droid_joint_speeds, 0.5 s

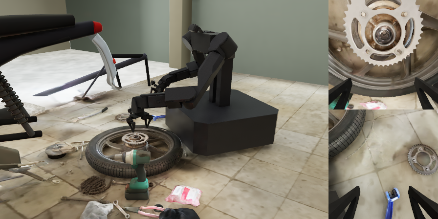R joints 36 31 -17 -106 -26 17 32, 230 -393 209, 66 6 -75, 21 -97 10, 76. L joints 45 -16 -54 58 37 -37 -81, 483 110 198, -1 3 -100, -94 -34 0, 99. Camera 917 1678 908, -33 -88 -34, -94 35 0

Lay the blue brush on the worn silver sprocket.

[0.20, 0.12, -0.11, 0.19, -0.16, 0.17, -0.07, 0.33, 0.01, -0.26, -0.15, 0.26, 0.20, 0.07, -0.01, 0.00]
